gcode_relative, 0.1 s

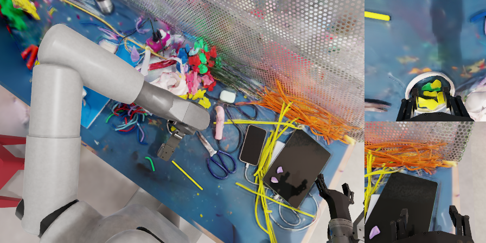R 471 -332 118, 81 21 -55, 25 -97 -1, 72. L 333 185 16, -2 20 -98, -13 97 20, 43. Camera 201 62 846, 19 14 -97, 60 -80 0

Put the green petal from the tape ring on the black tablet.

T1 G91 G1 X0.0 Y0.0 Z0.0 A0.0 B0.0 C0.0 S72.4
T2 G91 G1 X-0.8 Y0.5 Z-2.1 A-3.2 B-0.4 C0.2 S44.2
